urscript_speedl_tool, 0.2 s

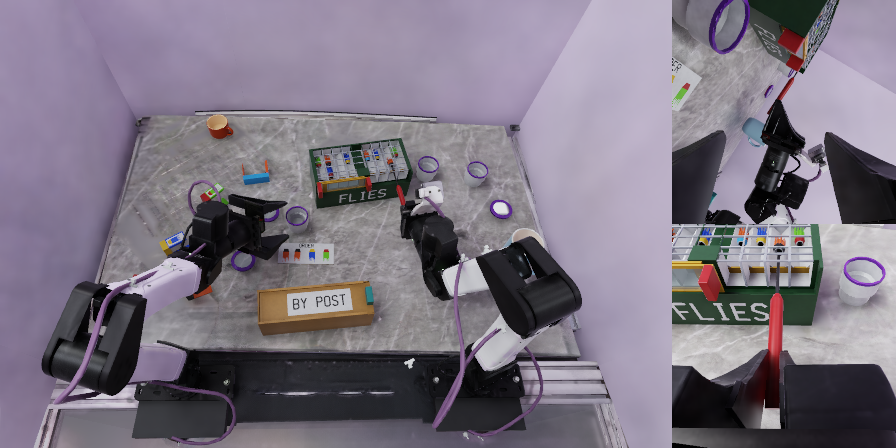R 192 861 553, -19 18 97, 98 0 19, 12. L -106 820 488, 54 44 71, 0 -85 52, 82. Camera 965, 2 86 51, 100 -2 0

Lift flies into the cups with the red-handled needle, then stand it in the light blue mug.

speedl(in_tool([0.000, 0.001, 0.000, 0.00, 0.00, 0.00]), a=5) # right
rq_move(255) # right
speedl(in_tool([0.000, 0.000, 0.000, 0.00, 0.00, 0.00]), a=5) # left
rq_move(16) # left
